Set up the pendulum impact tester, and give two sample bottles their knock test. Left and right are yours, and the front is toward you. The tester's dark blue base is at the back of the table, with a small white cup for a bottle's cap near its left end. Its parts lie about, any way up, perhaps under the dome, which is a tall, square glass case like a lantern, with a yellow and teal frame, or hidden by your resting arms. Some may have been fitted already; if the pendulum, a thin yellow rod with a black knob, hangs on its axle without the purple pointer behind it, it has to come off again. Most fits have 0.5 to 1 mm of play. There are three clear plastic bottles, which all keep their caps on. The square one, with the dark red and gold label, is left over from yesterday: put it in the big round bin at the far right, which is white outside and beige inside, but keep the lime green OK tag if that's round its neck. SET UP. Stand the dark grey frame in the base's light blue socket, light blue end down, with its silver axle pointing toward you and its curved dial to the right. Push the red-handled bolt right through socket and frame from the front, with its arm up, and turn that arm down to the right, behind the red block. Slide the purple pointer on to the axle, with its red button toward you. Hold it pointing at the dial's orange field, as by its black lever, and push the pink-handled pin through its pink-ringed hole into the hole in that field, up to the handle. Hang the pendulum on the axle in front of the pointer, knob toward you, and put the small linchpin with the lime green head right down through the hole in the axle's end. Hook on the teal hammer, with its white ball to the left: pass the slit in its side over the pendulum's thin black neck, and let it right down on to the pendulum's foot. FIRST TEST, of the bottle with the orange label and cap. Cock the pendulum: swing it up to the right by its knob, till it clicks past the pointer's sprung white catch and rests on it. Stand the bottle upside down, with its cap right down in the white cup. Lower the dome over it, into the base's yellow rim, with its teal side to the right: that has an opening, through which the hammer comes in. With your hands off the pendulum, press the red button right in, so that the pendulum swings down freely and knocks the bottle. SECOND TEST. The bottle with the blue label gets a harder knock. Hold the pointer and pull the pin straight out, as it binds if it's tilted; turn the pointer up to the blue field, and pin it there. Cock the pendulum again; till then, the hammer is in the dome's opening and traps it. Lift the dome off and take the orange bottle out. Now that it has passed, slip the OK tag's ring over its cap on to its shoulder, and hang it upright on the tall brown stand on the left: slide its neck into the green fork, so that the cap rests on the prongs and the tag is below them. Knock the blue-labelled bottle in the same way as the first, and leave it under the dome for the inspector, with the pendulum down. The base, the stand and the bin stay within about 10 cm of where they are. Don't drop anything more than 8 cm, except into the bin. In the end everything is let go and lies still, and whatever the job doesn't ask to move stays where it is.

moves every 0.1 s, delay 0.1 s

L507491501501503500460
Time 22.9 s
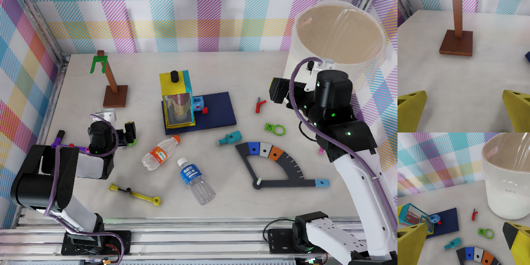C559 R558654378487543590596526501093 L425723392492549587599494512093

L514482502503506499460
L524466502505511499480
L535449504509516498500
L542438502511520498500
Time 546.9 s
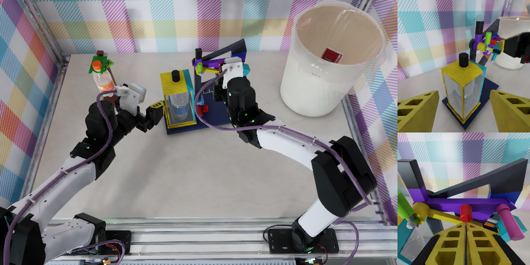C559 R514674407478516596597503522000 L467671383553519583584496447062

hold
R500500505
R499500509
R498500512
R498501511
R497501508
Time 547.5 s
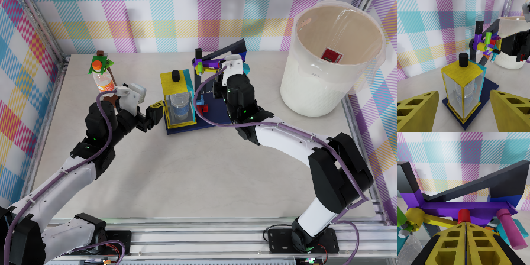C559 R514674410479516596598503521000 L467671383553519583584496447062

R497501508
R497501509
R497501510
R498501507
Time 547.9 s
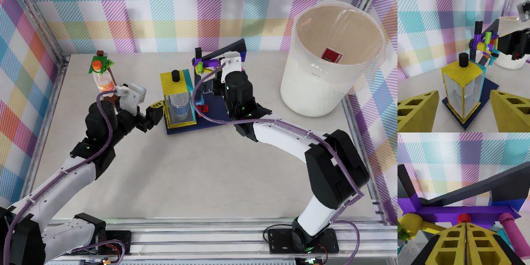C559 R513674412479516596598503520000 L467671383553519583584496447062

R498501507
R498501507
R498501507
R498501507
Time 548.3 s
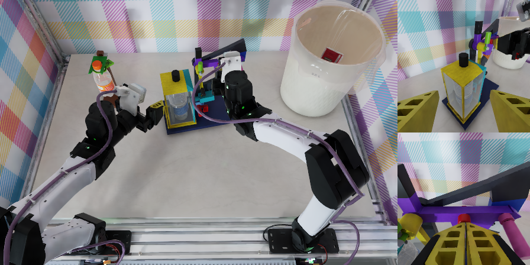C559 R513674412480517596598503520000 L467671383553519583584496447062

R498501507
R498501507
R498501507
R498501507
R498501507
R498501507
R498501507
R498501507
R498501507
R500501497500499501526
R502501487500499501526
R505502473500498501517
R500500500500500500500
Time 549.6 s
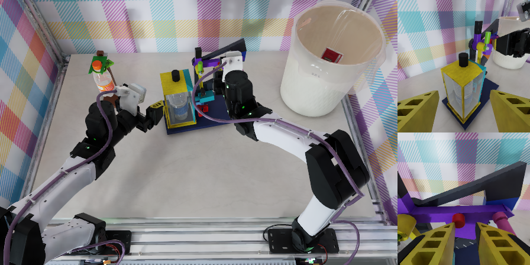C559 R515675412483517597599502517025 L467671383553519583584496447062

R500500500
R497496505
R498498499
R498498499
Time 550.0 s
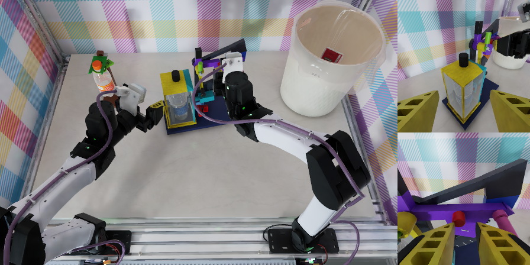C559 R515675411483518597598502517025 L467671383553519583584496447062

R498498499
R498497492
R498496485
R501494474
R504492463
R505490453
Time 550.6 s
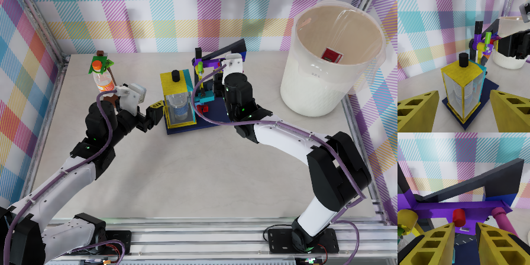C559 R515674408483518597599502517025 L467671383553519583584496447062

R507489449
R508494458
R509498461
R510503465497501498500
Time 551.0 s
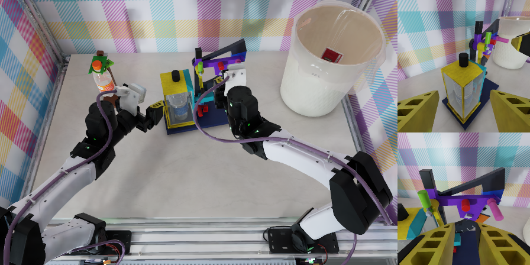C559 R516668395482515597598504518025 L467671383553519583584496447062

R509506465497500498500
R509505469497500498500
R508505473
R507507477498501498500
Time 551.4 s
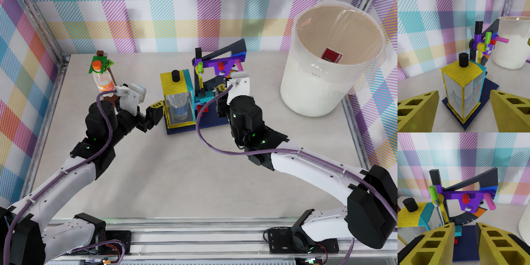C559 R517666387482515597598504518025 L467671383553519583584496447062

R507509480498501498500
R507510482498500498500
R507508483498500498500
R506506483
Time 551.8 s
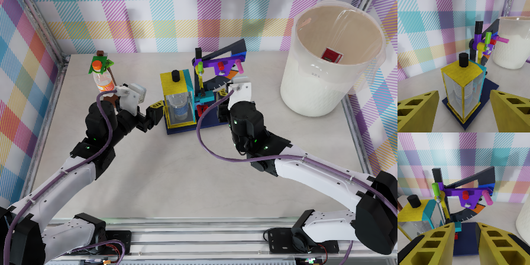C559 R518667383482516597598504517025 L467671383553519583584496447062

R506506483
R506508485
R505509488498500497500
R504510490498500497500
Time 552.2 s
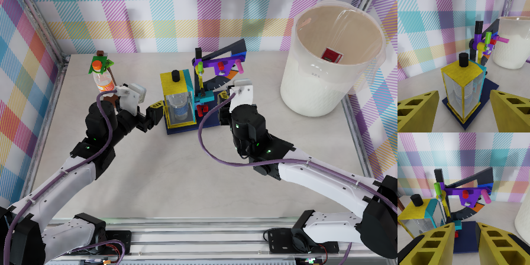C559 R518666381482515597598504517025 L467671383553519583584496447062

R504510491498500498500
R504509492
R504508492
R503508492
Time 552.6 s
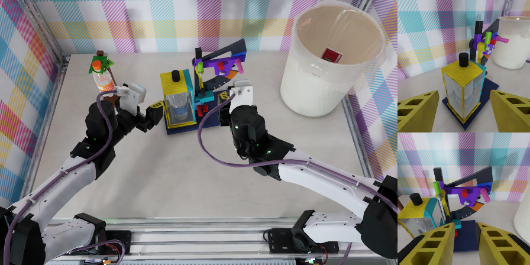C559 R518666380483516597599503517025 L467671383553519583584496447062

R503506494
R502504496
R501502498
hold
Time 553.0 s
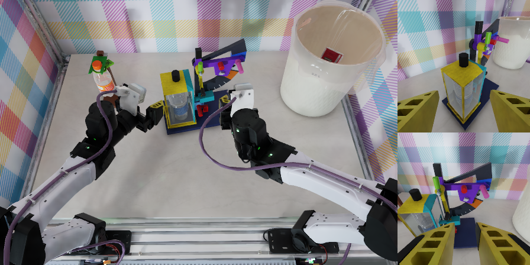C559 R519668379483517597599502517025 L467671383553519583584496447062

hold
hold
hold
hold
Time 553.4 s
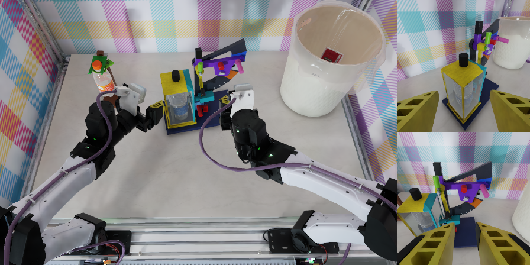C559 R519668379483517597599502517025 L467671383553519583584496447062

hold
hold
hold
hold
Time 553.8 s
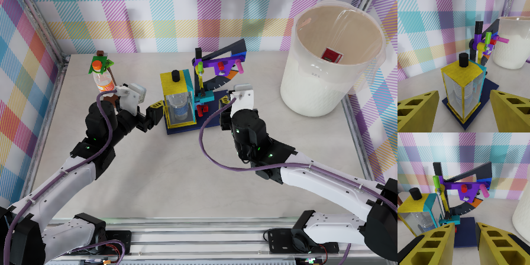C559 R519668379483518597599502517025 L467671383553519583584496447062

hold
hold
hold
hold
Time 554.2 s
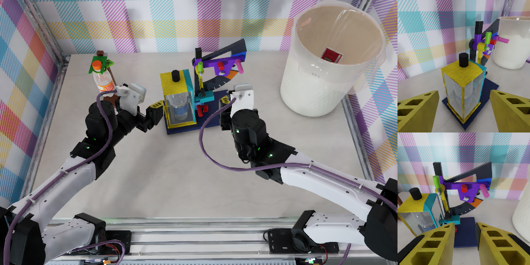C559 R519668379483518597599502517025 L467671383553519583584496447062

done
